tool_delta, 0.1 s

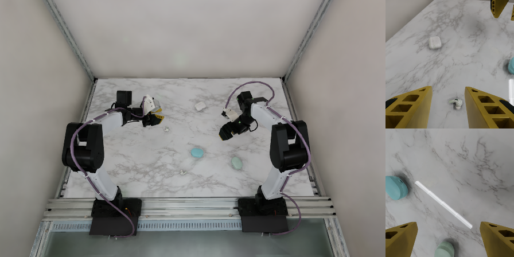R 172 872 483, -39 92 -2, 77 34 55, 74. L -143 819 564, 83 46 33, 34 6 -94, 38. Camera 951, 0 86 51, 100 -1 0

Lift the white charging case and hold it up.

R543506503491508498501 L501498525496491468499
